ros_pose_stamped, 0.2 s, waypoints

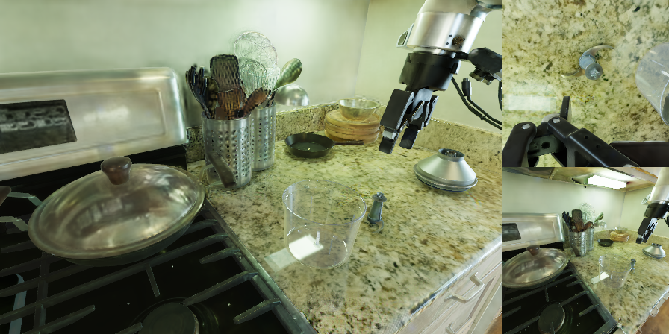R 477 52 162, 2 19 -98, -21 96 19, 88. Camera 198 500 363, 79 -42 -45, -47 -88 -1
pose: {position: {x: 0.4771, y: 0.0518, z: 0.1617}, orientation: {x: -0.103, y: 0.990, z: 0.096, w: 0.019}}
gripper: {position: 0.0879}

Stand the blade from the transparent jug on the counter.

pose: {position: {x: 0.4770, y: 0.0484, z: 0.1597}, orientation: {x: -0.091, y: 0.992, z: 0.092, w: 0.012}}
